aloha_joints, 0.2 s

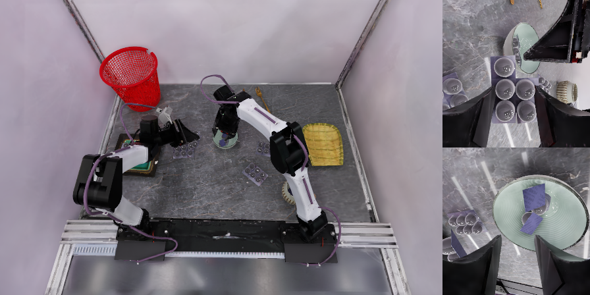R joints 35 131 117 -57 -3 51, 385 19 82, 21 24 -95, -23 -93 -29, 45. L joints -7 90 40 18 38 -35, 354 134 114, 57 -71 -41, -21 -61 76, 50. Camera -170 -23 956, 49 4 -87, 2 -100 -4
[-0.130, 1.567, 0.699, 0.309, 0.671, -0.607, 0.58, 0.609, 2.292, 2.042, -1.003, -0.060, 0.894, 0.53]

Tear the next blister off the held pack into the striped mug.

[-0.133, 1.572, 0.714, 0.303, 0.661, -0.611, 0.50, 0.615, 2.234, 2.000, -0.802, -0.299, 0.938, 0.53]
